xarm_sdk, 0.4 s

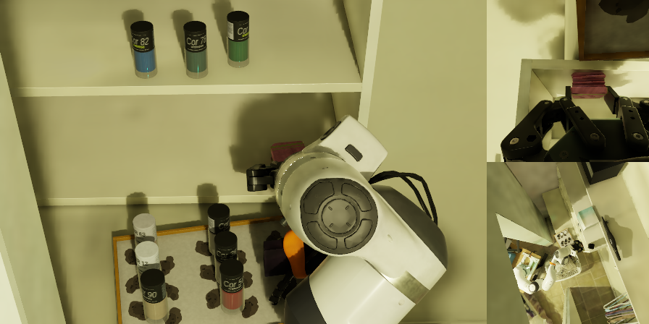R 703 -514 852, 66 -53 -53, 63 78 0, 49. Camera 169 65 1504, 57 -52 -63, -68 -74 -1
arm.set_servo_cartesian([703.0, -514.4, 851.9, -179.9, 58.0, 141.1])
arm.set_gripper_position(481)

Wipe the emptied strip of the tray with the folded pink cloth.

arm.set_servo_cartesian([666.8, -480.9, 881.6, -180.3, 57.5, 141.7])
arm.set_gripper_position(92)
